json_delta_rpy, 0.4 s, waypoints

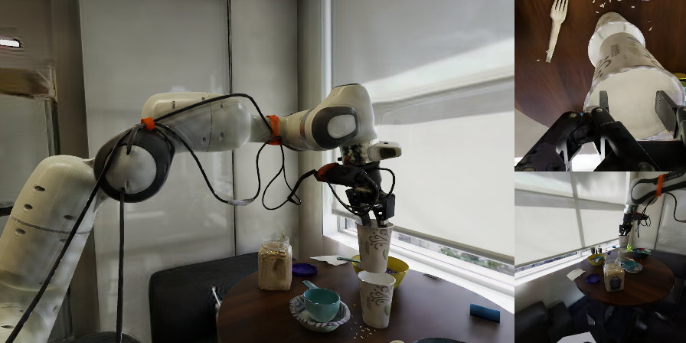R 730 -51 243, 26 -1 -97, 7 100 1, 50. Camera 168 -555 424, 43 90 -6, 90 -43 -1

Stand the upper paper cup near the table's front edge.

{"arm": {"position": {"x": 5.1, "y": -2.3, "z": 5.5}, "rotation": {"roll": -0.3, "pitch": -0.1, "yaw": -0.1}}}
